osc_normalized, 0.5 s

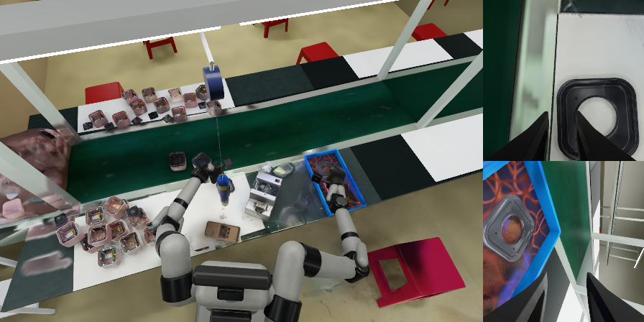R 594 -435 166, 92 -10 -38, 38 -4 92, 35. L 566 112 48, 21 -46 -86, -90 -43 1, 23. Camera -82 -20 1304, 51 3 -86, 8 -100 2

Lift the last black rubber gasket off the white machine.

[-0.002, 0.000, -0.012, -0.004, 0.003, -0.008, 0.20, 0.000, 0.000, 0.000, 0.000, 0.000, 0.000, 0.44]
